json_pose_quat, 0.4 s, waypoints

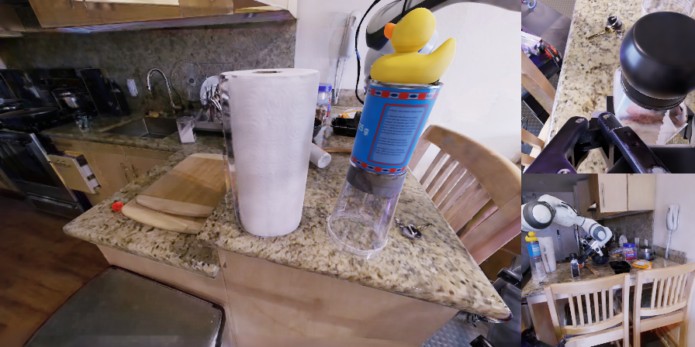R 532 3 92, -51 59 -62, 76 64 -2, 56. Camera 328 543 303, 70 -49 -53, -58 -81 -2
{"arm": {"position": [0.532, 0.003, 0.092], "rotation": [0.398, -0.383, -0.815, -0.175], "gripper": 0.056}}

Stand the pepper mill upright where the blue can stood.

{"arm": {"position": [0.542, 0.007, 0.086], "rotation": [0.395, -0.384, -0.812, -0.190], "gripper": 0.080}}
